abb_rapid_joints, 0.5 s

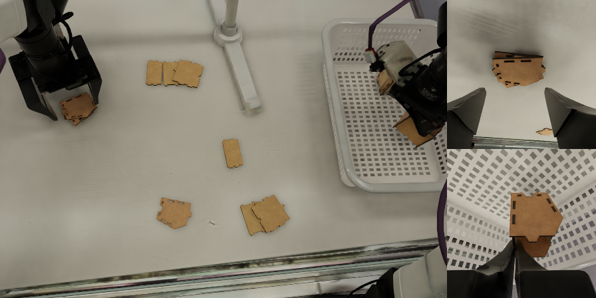R joints -13 106 83 -66 3 -58, 311 -415 98, 0 -6 -100, 71 -70 4, 2. L joints -10 124 96 -61 0 -36, 378 220 36, 1 0 -100, 44 -90 1, 73. Camera 21 5 719, 37 -9 -93, -2 -100 9
T_ROB_R: MoveAbsJ [-12.6,105.7,83.3,-66.2,3.4,-57.7], vmax, fine, tool0;
T_ROB_R: g_MoveTo 2.4;
T_ROB_L: MoveAbsJ [-9.9,123.7,95.5,-60.8,0.2,-35.9], vmax, fine, tool0;
T_ROB_L: g_MoveTo 73.2;

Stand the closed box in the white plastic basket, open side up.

T_ROB_R: MoveAbsJ [-12.7,108.1,79.6,-63.7,5.2,-57.7], vmax, fine, tool0;
T_ROB_R: g_MoveTo 0.0;
T_ROB_L: MoveAbsJ [-9.9,123.7,95.5,-60.9,0.0,-36.0], vmax, fine, tool0;
T_ROB_L: g_MoveTo 72.9;
